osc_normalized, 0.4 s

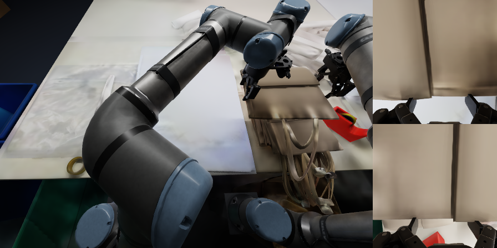R 478 -625 282, 0 -1 -100, 100 3 0, 88. L 477 -279 279, 1 1 -100, -100 9 -1, 87. Camera 74 -7 751, 47 -2 -88, -3 -100 1

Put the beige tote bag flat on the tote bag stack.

[-0.058, -0.110, -0.088, 0.000, 0.000, 0.000, -1.00, -0.057, -0.110, -0.088, 0.000, 0.000, 0.000, -0.99]
